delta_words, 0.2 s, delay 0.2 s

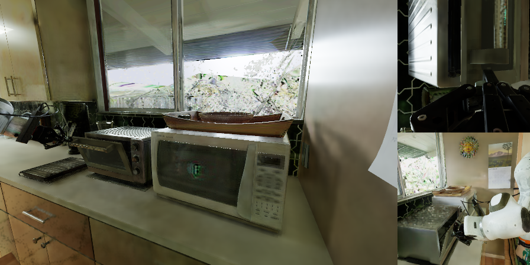R -663 196 801, 63 47 62, -20 86 -46, 0. Camera 422, 0 18 98, 100 0 0

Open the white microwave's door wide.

R right 5 up 5 away 26 ccw 1 close 1
